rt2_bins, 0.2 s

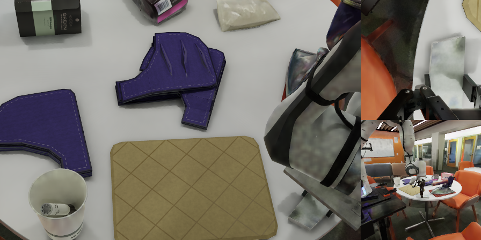R 463 -144 14, 5 3 -100, 72 70 6, 49. Camera -14 191 871, 60 -9 -79, -5 -100 8

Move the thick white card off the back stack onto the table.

0 128 128 128 128 128 128 45
